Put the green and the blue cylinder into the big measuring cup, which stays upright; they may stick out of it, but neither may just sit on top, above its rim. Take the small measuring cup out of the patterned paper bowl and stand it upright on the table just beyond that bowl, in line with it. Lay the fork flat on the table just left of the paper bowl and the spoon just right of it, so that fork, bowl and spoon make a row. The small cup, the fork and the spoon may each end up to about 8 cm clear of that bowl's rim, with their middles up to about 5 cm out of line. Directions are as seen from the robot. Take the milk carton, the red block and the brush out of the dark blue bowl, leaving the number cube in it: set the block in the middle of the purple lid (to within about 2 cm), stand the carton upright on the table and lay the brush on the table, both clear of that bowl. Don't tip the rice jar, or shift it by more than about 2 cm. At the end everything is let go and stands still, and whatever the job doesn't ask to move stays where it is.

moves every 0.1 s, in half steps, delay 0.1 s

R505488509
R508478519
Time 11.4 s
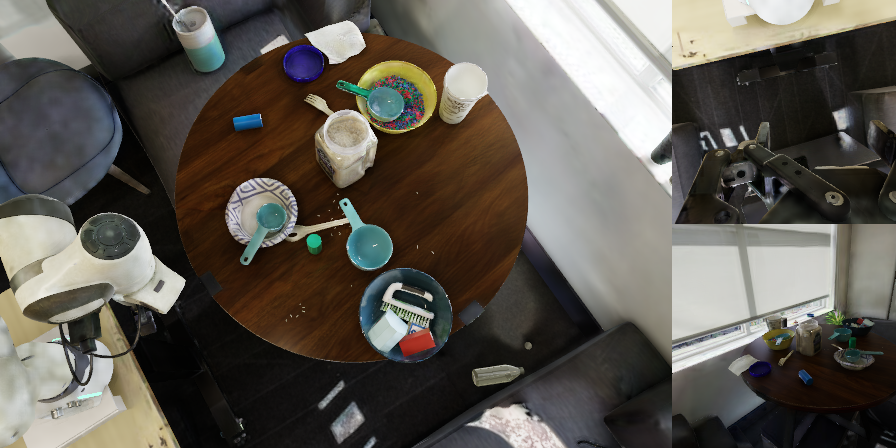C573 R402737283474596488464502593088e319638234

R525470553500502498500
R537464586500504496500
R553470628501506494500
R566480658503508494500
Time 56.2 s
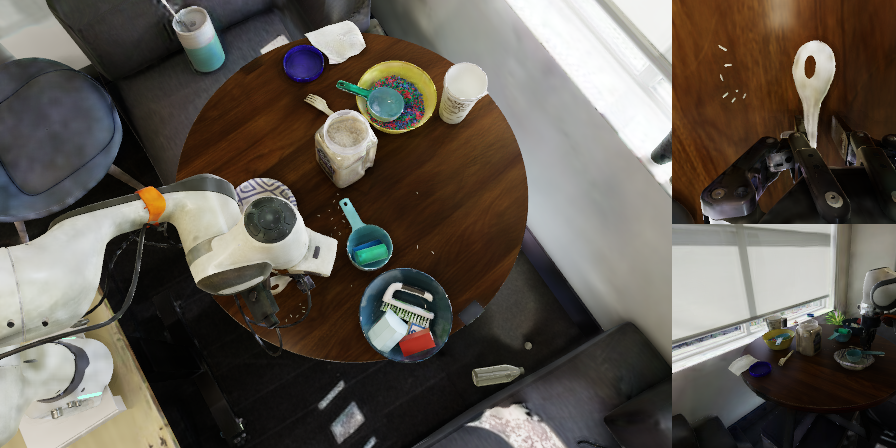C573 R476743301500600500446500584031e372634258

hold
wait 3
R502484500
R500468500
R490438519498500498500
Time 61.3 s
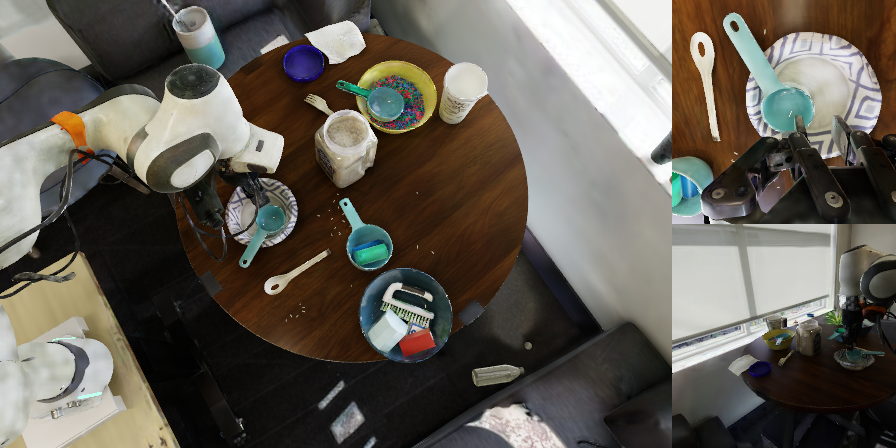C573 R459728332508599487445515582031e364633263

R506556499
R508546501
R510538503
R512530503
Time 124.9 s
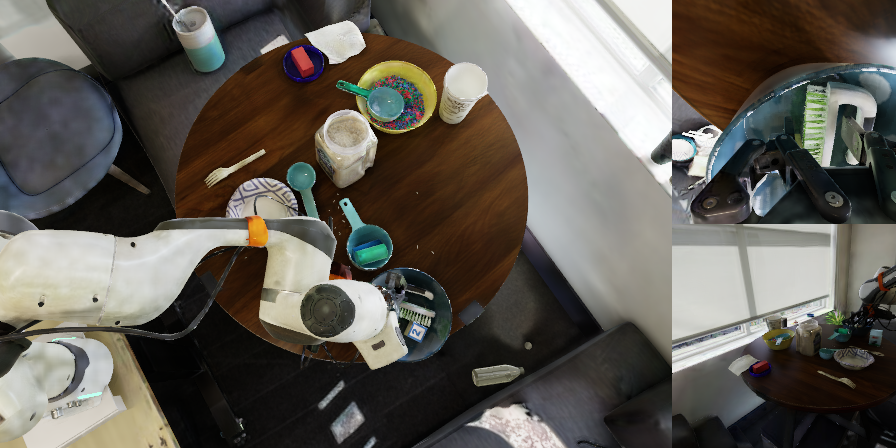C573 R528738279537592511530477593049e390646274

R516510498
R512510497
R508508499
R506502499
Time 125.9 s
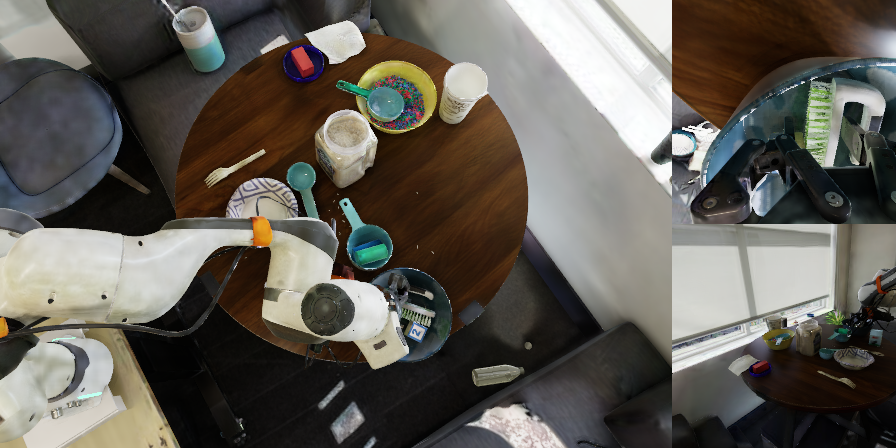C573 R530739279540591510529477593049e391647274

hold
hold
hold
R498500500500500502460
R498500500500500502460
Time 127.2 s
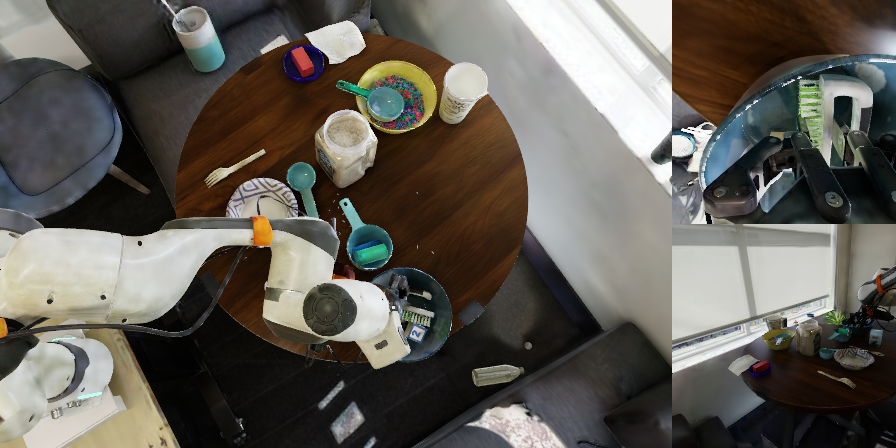C573 R530739279539592511529477593027e391647274

hold
R498486498
R496470498
R492438499
R488410497
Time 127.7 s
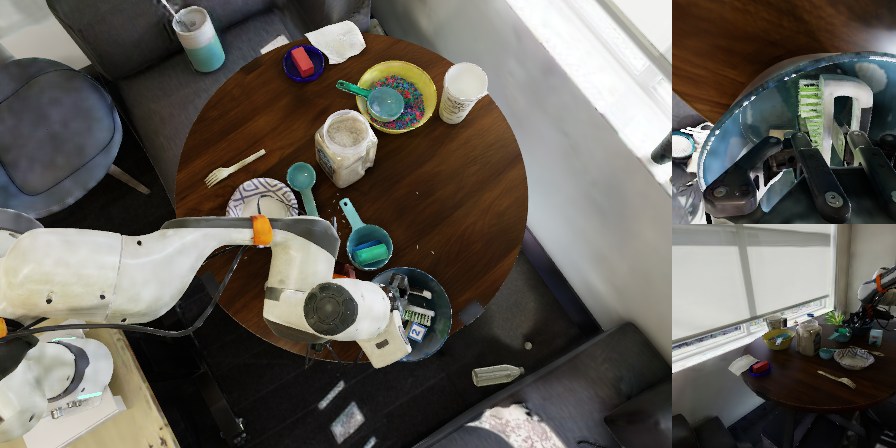C573 R531737279539592511529477593027e390646274

R491378523492492501490
R495360550488482503490
R516382596479468504490
R537414627471458505490
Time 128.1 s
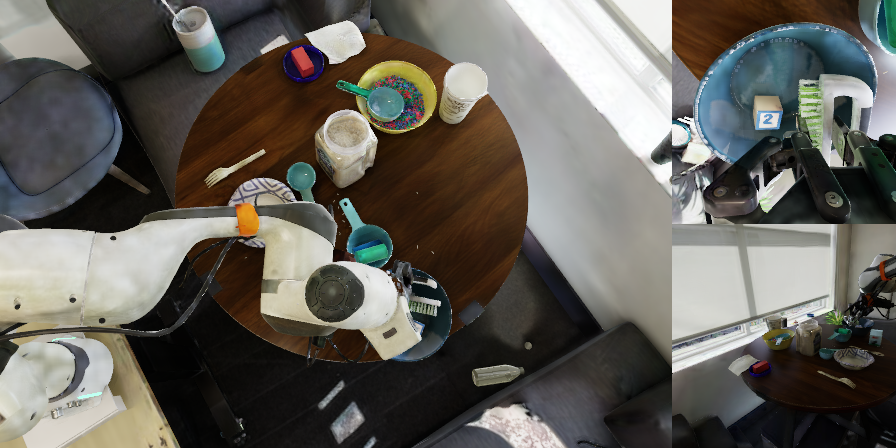C573 R530719285536593510521481596027e389646274

R557470645465450506490
R576516651459444508490
R579566625461448506490
R576598597463452506490
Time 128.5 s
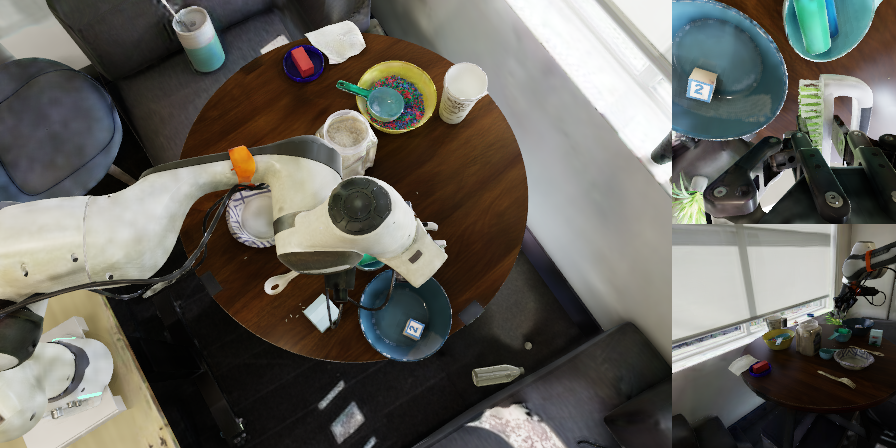C573 R535717311528596506492496600027e397655281

R562608557470462503490
R549600529476470501490
R537574510484482498490
R528550501490488497490
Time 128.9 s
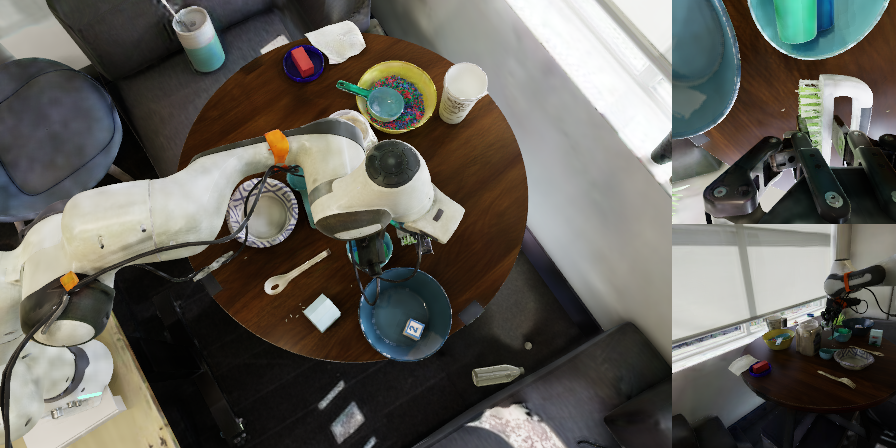C573 R540733317525597500478505597027e406666286

R524530499494494495490
R520520500497496494490
R520514502497496494490
R518514504497496494490
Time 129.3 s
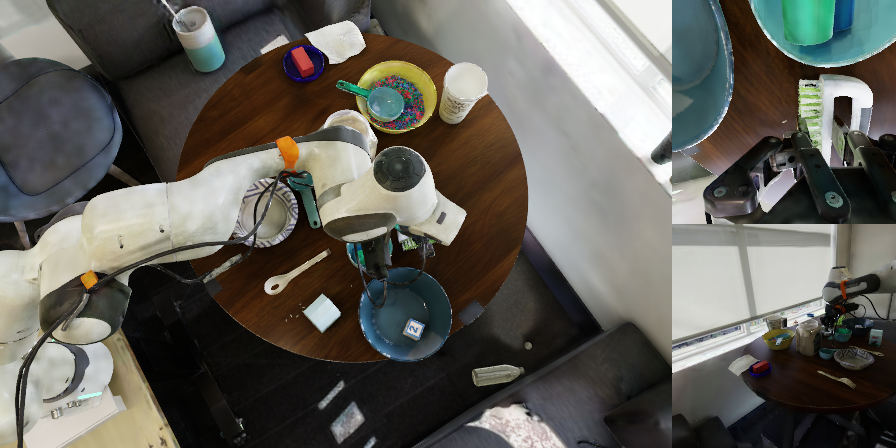C573 R541738316524597499477506597027e408670286

R516510504497496494490
R516504504497496494490
R516500504497498492490
R516496502499498492490
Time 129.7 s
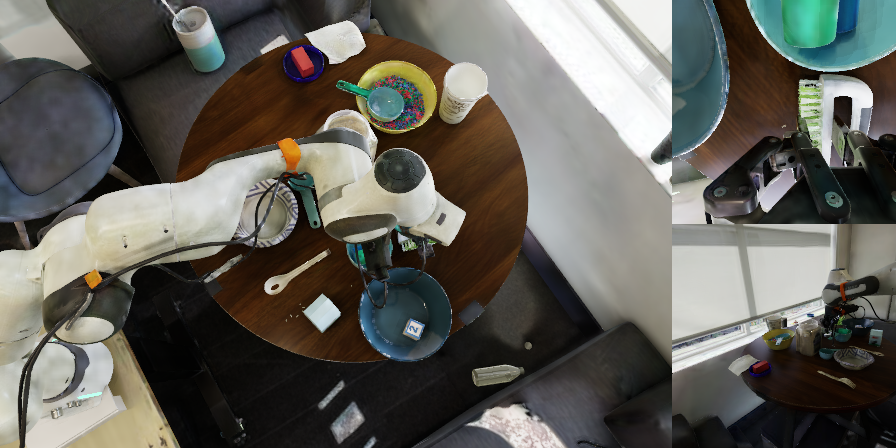C573 R541739317523597499476507597027e409670286

R516498502499498492490
R514498501499498494490
R510500501
R506500501
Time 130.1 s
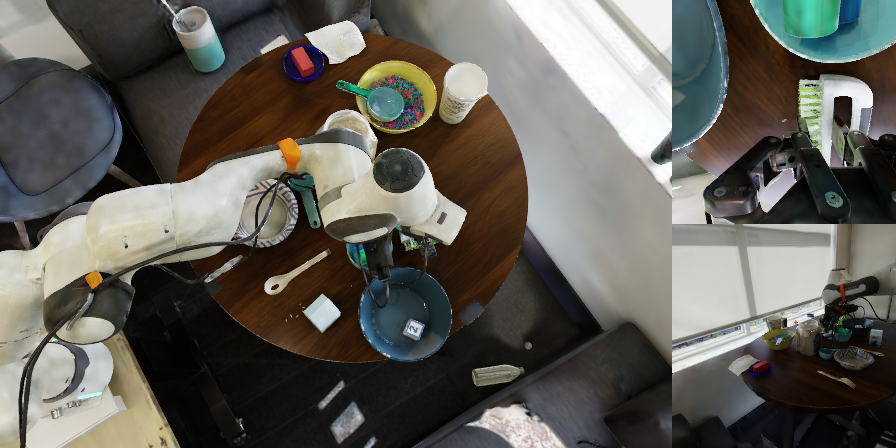C573 R543739317526597499476507597027e409671286

hold
hold
hold
hold
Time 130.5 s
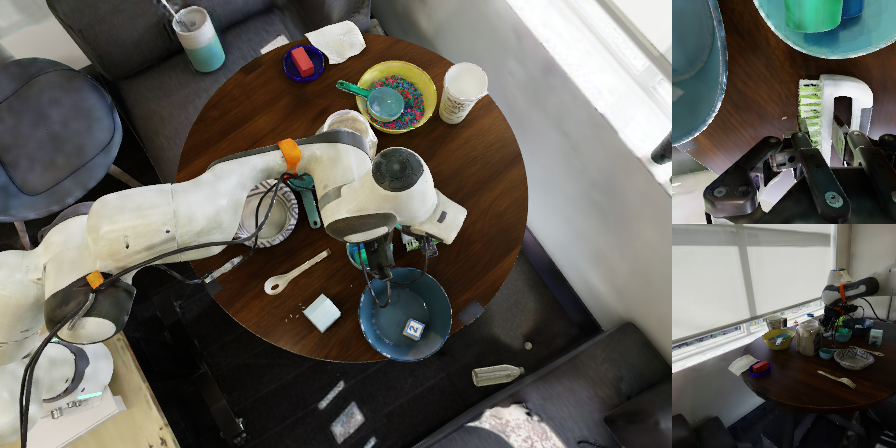C573 R543739317527596499475508597027e409671286

R498500500500500500516
R498500500500500500516
R498500500500500500516
R498500500500500500508
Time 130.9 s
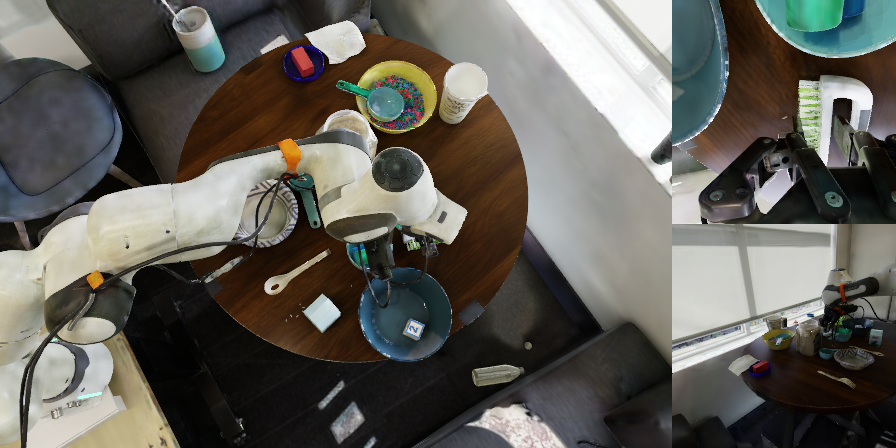C573 R543739317527596499475508597043e409671286

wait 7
R496486500
R494474499
R488442499
R480414498
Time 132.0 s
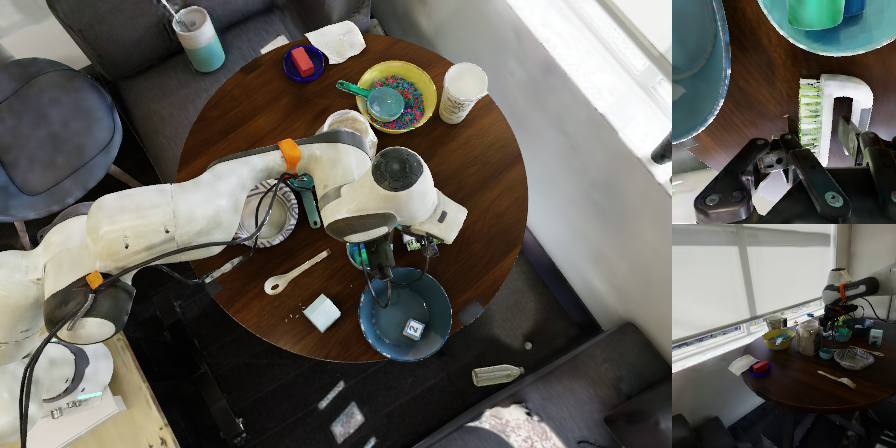C573 R544737317528596499475508597043e408669286

R469394493500500502526
R459384488500502504526
R454398483499502506536
R452416479499502506527
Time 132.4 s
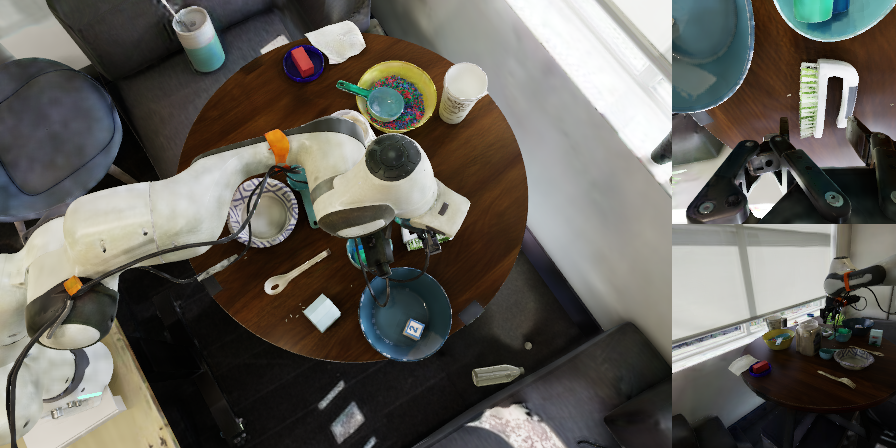C573 R541722316529596499475508596066e405664284

R458444481500502504520
R462468482498502504510
R467488486497502506500
R475498489497502506500
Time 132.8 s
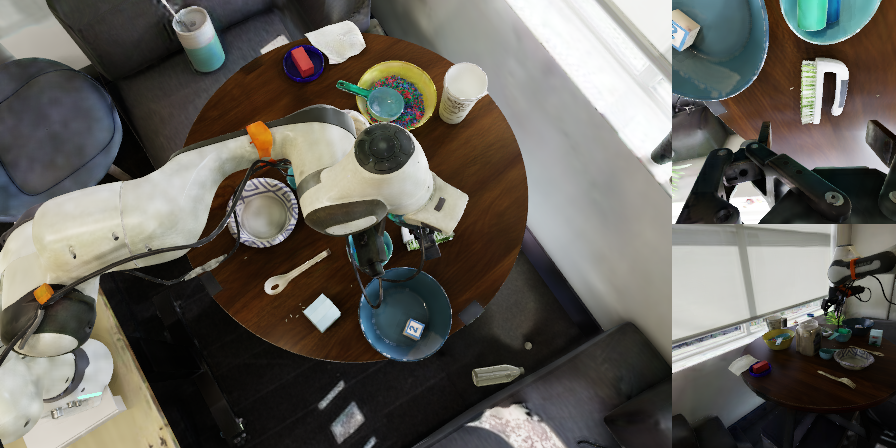C573 R537714314529596500474508596086e402660282

R481500492497504506500
R483500490
R485498490
R485496492
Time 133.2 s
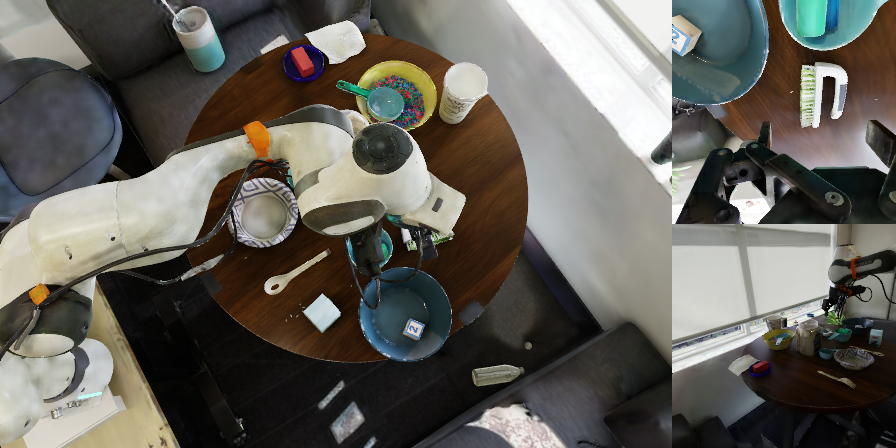C573 R536714313527596499475508596086e401659282

R488496495
R490496497
R494498499
hold
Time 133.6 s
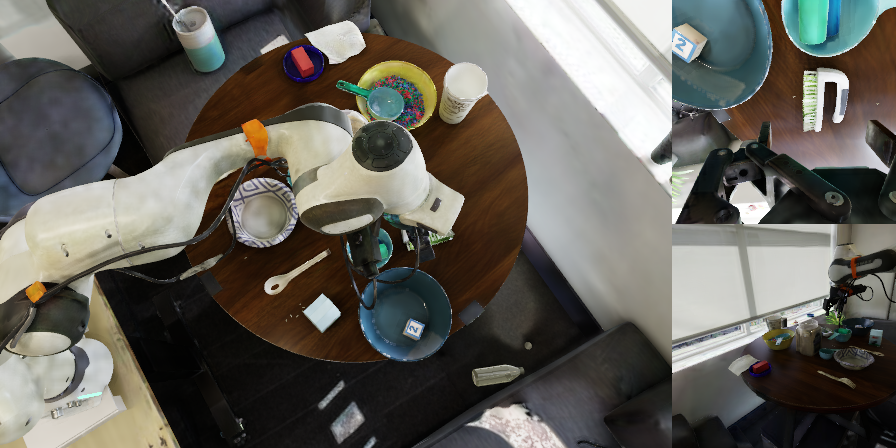C573 R535714313526596498475509597086e401659283

hold
hold
hold
hold
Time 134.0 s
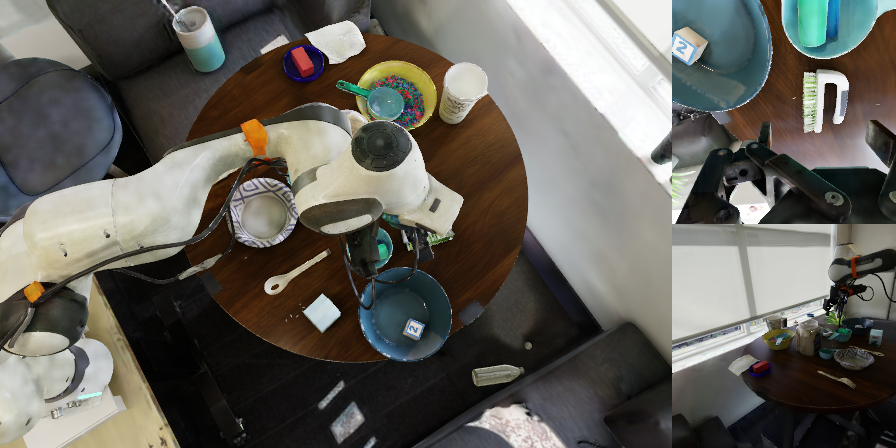C573 R535714313526597498476509597086e401658283

hold
hold
hold
hold
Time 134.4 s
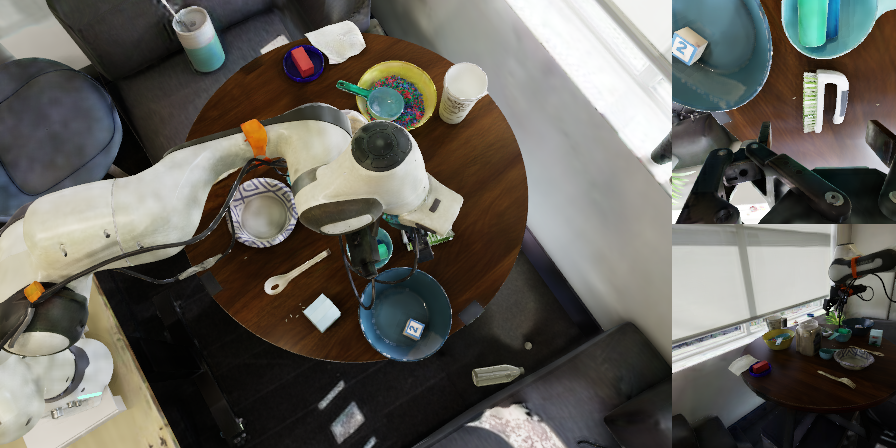C573 R535714313526597498476509597086e401658283

hold
hold
hold
hold
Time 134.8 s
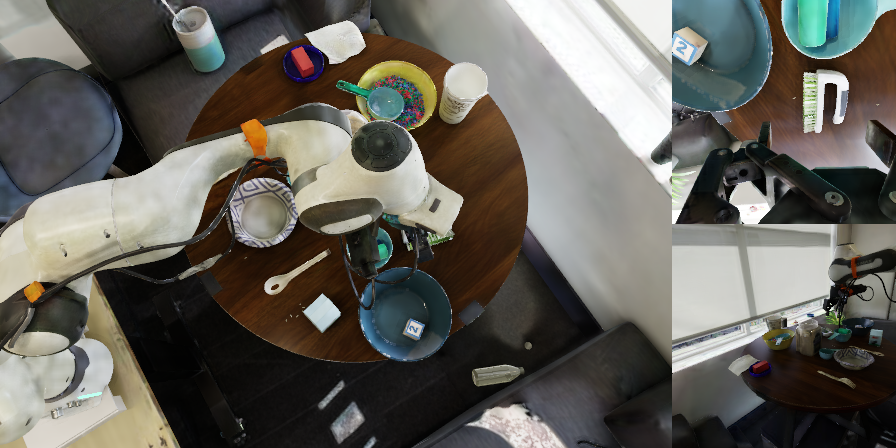C573 R535714313526597498476509597086e401658283

hold
hold
hold
hold
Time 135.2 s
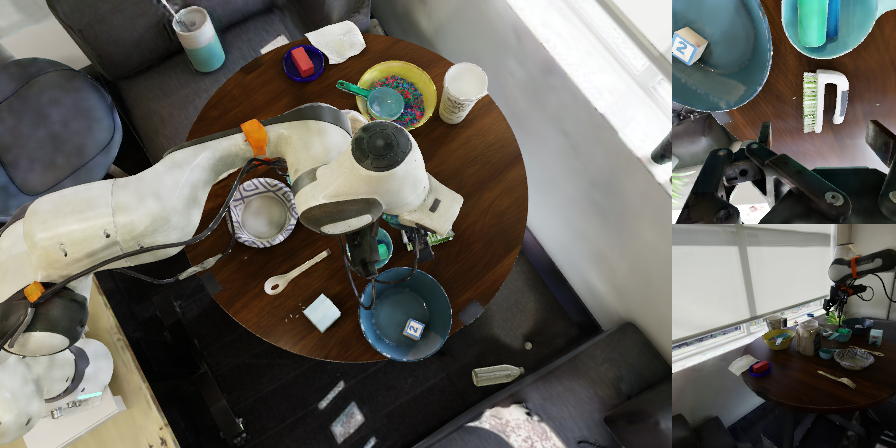C573 R535714313526597498476509597086e401658283

done
